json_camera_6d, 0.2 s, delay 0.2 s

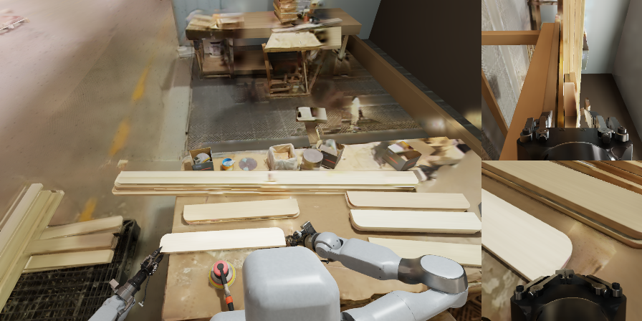R 223 383 1232, -39 19 90, 77 -46 44, 0. L -382 438 1208, 50 -62 61, -2 -71 -70, 51. Camera 1164, -2 -71 -71
{"right": {"position": [0.223, 0.383, 1.232], "rotation": [-0.497, -0.867, -0.033, 0.774, -0.460, 0.436], "gripper": 0.000}, "left": {"position": [-0.382, 0.438, 1.208], "rotation": [-0.866, -0.336, 0.370, -0.025, -0.711, -0.702], "gripper": 0.051}}

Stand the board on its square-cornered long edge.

{"right": {"position": [0.222, 0.382, 1.232], "rotation": [-0.498, -0.867, -0.034, 0.773, -0.461, 0.436], "gripper": 0.000}, "left": {"position": [-0.377, 0.433, 1.211], "rotation": [-0.867, -0.335, 0.370, -0.026, -0.709, -0.704], "gripper": 0.050}}
